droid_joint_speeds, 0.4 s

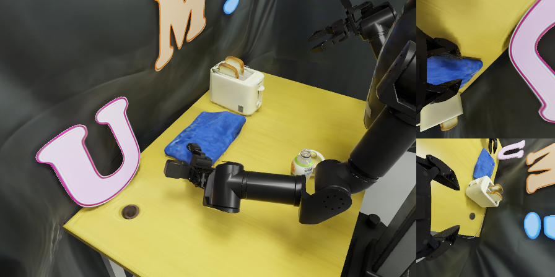R joints 3 -7 -46 -130 32 48 92, 382 -439 248, 76 31 -57, 37 -93 0, 92. L joints -18 13 14 -69 48 52 -22, 587 216 60, 74 -55 -38, 0 -57 82, 51. Camera 107 887 874, 37 -64 -67, -87 -50 0

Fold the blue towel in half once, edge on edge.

[0.00, 0.00, 0.00, 0.00, 0.00, 0.00, 0.00, 0.00, -0.01, 0.08, -0.20, 0.11, 0.20, -0.18, 0.04, 0.61]
